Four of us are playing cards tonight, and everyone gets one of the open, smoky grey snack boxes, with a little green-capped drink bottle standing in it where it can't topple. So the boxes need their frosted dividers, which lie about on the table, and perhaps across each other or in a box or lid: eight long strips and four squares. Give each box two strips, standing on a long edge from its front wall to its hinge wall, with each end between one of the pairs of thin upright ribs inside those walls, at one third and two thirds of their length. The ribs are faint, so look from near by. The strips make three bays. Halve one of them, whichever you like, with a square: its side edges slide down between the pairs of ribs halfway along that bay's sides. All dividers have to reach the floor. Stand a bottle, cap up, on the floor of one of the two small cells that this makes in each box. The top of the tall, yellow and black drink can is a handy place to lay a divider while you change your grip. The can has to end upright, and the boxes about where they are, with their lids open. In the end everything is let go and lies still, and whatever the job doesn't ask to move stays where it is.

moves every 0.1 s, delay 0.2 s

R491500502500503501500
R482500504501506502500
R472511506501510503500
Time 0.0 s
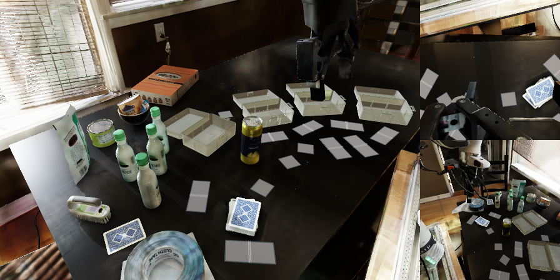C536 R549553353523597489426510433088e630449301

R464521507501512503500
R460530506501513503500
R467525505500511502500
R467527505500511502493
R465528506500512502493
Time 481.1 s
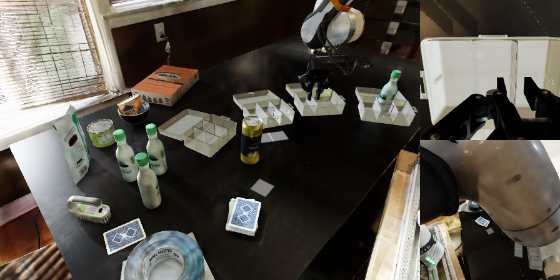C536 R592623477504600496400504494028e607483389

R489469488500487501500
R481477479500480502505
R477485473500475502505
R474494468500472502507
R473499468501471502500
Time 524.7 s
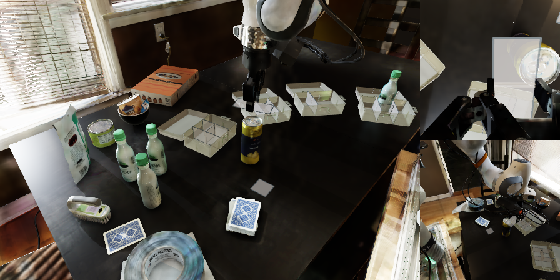C536 R523594412498600502459501409051e594454354

R500506476498510499490
R500507479498509499490
R501507482499507499490
R501507485499506499490
R501508487499505500490
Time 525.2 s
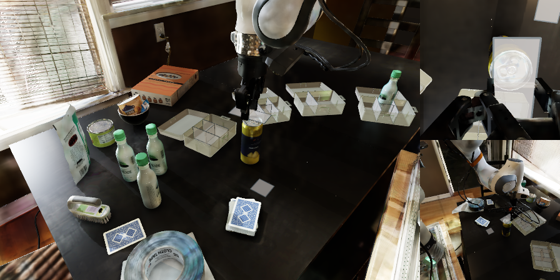C536 R520595404499600501448500415051e592453352

R502508488499505500490
R502509489499504500490
R503508491500503499490
R504506493
R505505494
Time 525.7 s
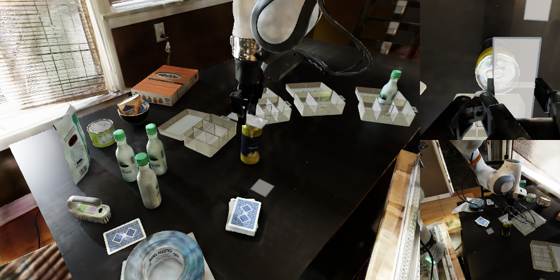C536 R518597401499600500442500418051e591454352

R506504495
R506503496
R506503496
R505503497
R504502497
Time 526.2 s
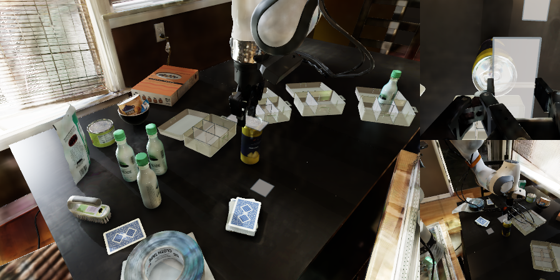C536 R518598400500600500441500419051e591454353

R503500499
hold
hold
R500498501
R500498501
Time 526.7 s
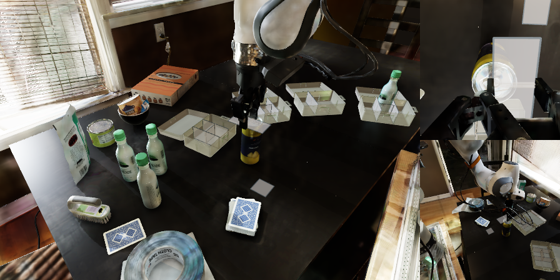C536 R519599399500600500441500419051e591454353

R500498500
R500498500
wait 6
R501503500
R500506501
R500505502
R499505502
R498504501499501501518
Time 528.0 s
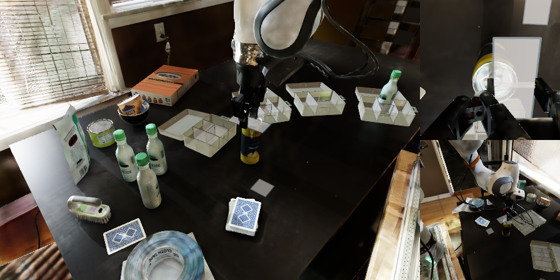C536 R519598399501600501442501419051e591454352

R498504501499501501518
R498504501499501501518
R498504501499501501512
R497504500
R497504500
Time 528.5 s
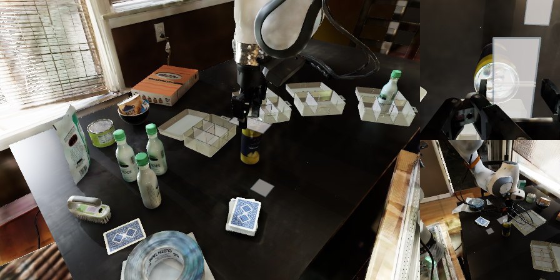C536 R520599400501600501442501419067e591454352

R497503500
R498502501
R498500501
R499499502
R499499502
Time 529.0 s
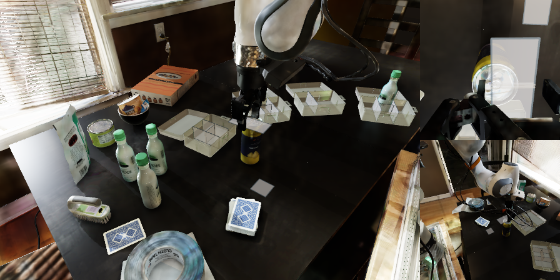C536 R519600399500600500441500419069e591454353

R499499502
R499492502
R500485501
R500478499
R501472496
R501474492505499494500
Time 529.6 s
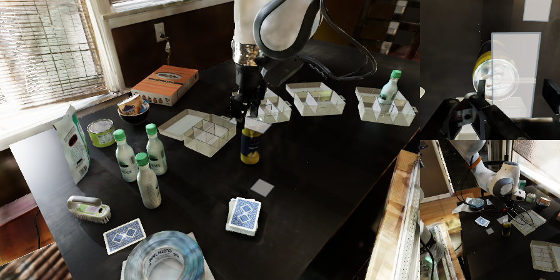C536 R518599400499600501441500420069e591454353

R503479489512498488500
R502485487517499483500
R501489486520500481500
R501490489522501481494
R502490493523501481494
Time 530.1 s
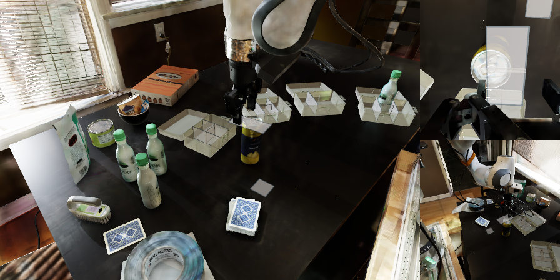C536 R516593398506599512442513420069e590452348

R501490496523501481491
R500492496523501482500
R498495496523502482493
R497497496523502482500
R496500496522502482493
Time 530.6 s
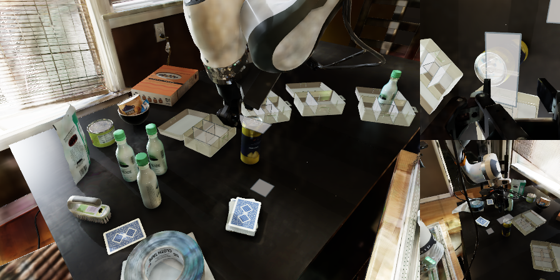C536 R516591394527588539449547428058e583453345

R494502496522501482495
R495504497522501481492
R495507498523501481500
R496509499523502481493
R497510500523502482500
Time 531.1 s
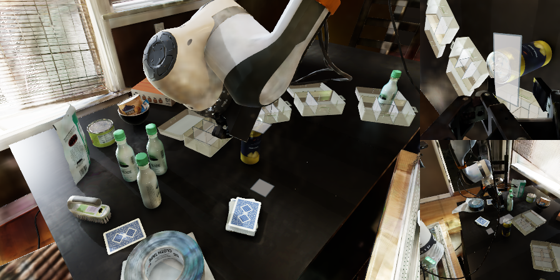C536 R515591392543567561461575446047e570461347

R497510501522502482494
R498509502521502483500
R498506502517502486500
R498505502517502486500
R498503502517502486500
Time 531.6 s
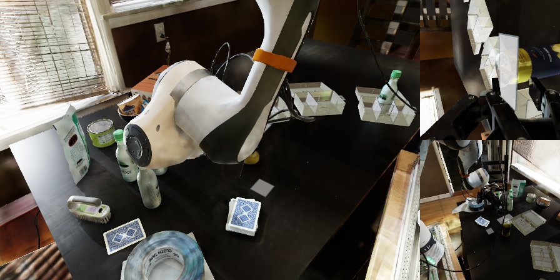C536 R514595391553539575477592469040e553475348

R498501501515502487500
R498500499511501491500
R498497498507501494500
R499493499504501496500
R499491500502502497500
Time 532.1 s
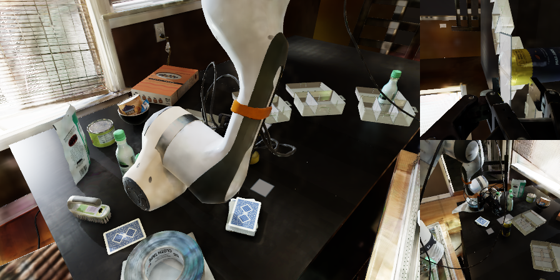C536 R514598392557519580488598485040e543487346

R500490500502502497500
R500491499502501497500
R501493498501501497500
R501497497
R501499497
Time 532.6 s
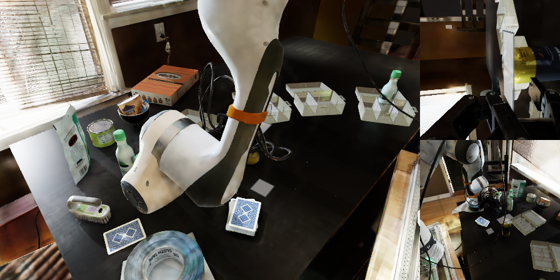C536 R514597392558516580489599488040e542489346

R501500498
hold
hold
hold
hold
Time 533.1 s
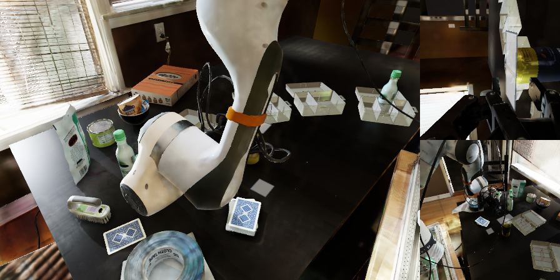C536 R513596392558514580492599488040e542489345

hold
hold
hold
hold
hold
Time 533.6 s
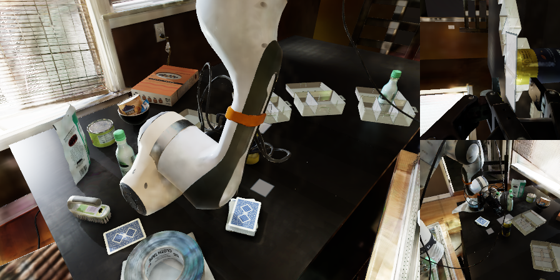C536 R514596392559515580492599488040e542490345

R506501506
R512502512
R516503515
R517504516
R514505512
R510505509498498502500
R506504506498497503460
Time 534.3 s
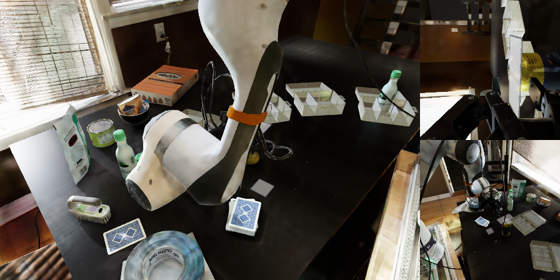C536 R517596395561512579493599490040e542490346

R503504505498497503460
R502504504498496503463
R502504504498496503473
R502503504498496503483
R502501505499497503493
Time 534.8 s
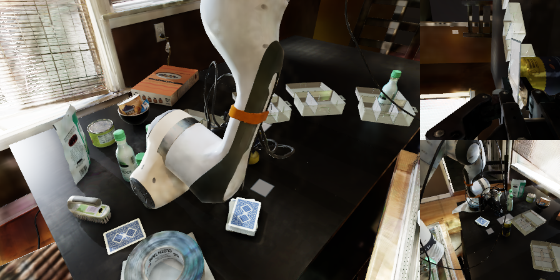C536 R518597396561513578494599489012e542489347

R501501504499498503495
R501501503500498502495
R500501501500499502495
R499502499
R499502498
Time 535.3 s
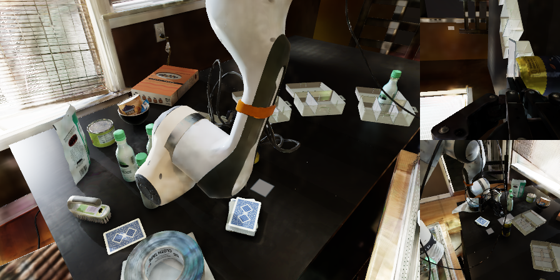C536 R519597397559515580492599488005e544487347

R498502498
R499502498
R499495498
R499489498
R509483508496502503495
R520477518492503505495
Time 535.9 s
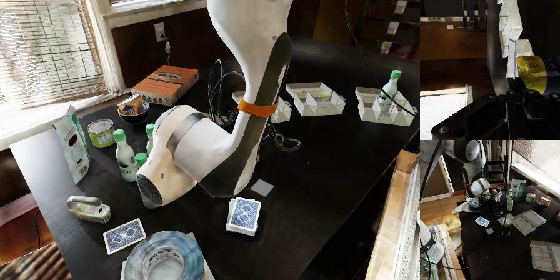C536 R519597397558516580491599488005e545486348

R527475524489504507495
R535475529488505507495
R539477530487505507495
R542481529486504507495
R535485521489503505495
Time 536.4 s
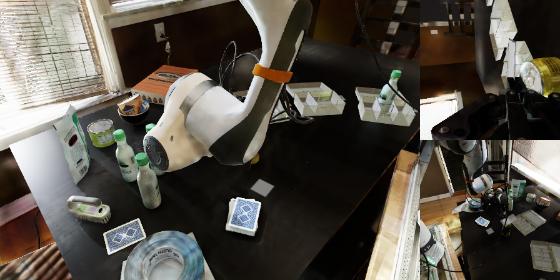C536 R524593404558528576481596479005e553477351

R535486520489503506495
R534487521488503507495
R536488525487503508495
R531487522489503506495
R533487524489504506495
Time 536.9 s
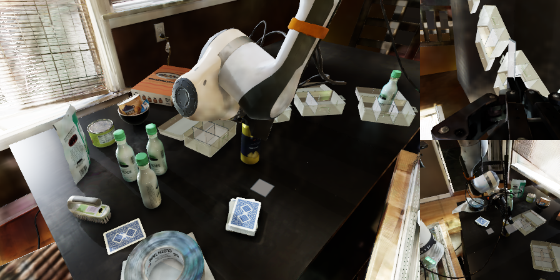C536 R536590414557545569469589467005e568465353

R534489525489504507495
R537491527488504508495
R532491522489504506495
R533491523489504507495
R532492524489504508495
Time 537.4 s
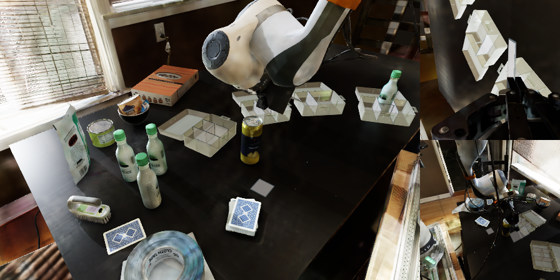C536 R547589425554559560459581458005e580457352

R535493527488504509495
R530493523490504507495
R531493525489504508495
R531495525489504508495
R533496529488504510495
